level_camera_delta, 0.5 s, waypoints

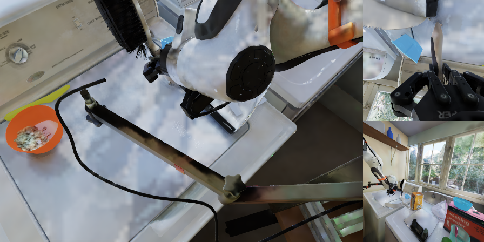R -57 438 403, -42 63 66, -74 19 -65, 23. Camera 533, 0 89 46, 100 0 0

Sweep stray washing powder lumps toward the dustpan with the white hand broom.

R501500500501501498477
